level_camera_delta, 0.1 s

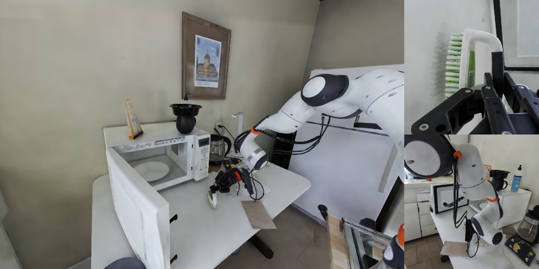R 75 480 628, -84 33 -43, -34 -94 -6, 18. Camera 553, 1 29 96, 100 -4 0

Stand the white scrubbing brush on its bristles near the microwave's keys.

R499513502501500501483
